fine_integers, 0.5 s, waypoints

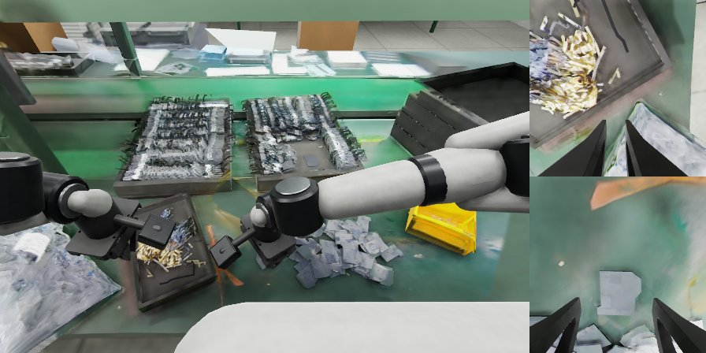R 331 56 27, -1 0 -100, 84 54 0, 57. L 294 307 104, 0 -1 -100, -98 18 0, 15. Base. Camera 64 62 535, 70 0 -72, 0 -100 0
33133,5554,2711,-15090,-27451,0,5688,29374,30728,10386,20131,-24041,85,1465,0,0,0

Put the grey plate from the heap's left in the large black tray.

33496,5419,2614,-15230,-27483,-43,5740,29375,30723,10385,20125,-24038,95,1592,-1,0,3
